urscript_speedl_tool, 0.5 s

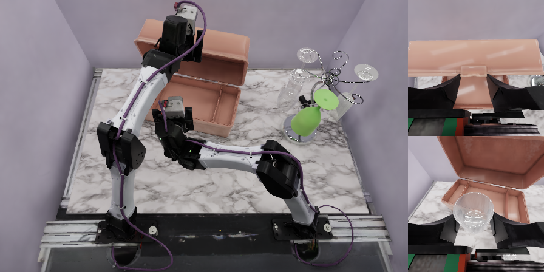R -90 744 523, -6 10 99, 100 -2 6, 68. L -44 626 712, 22 38 90, 97 0 -24, 69. Camera 955, 1 87 50, 100 -2 0

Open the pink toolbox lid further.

speedl(in_tool([0.010, -0.004, 0.069, 0.01, 0.01, 0.02]), a=5) # right
rq_move(177) # right
speedl(in_tool([0.000, 0.001, 0.001, 0.00, 0.00, 0.00]), a=5) # left
rq_move(176) # left
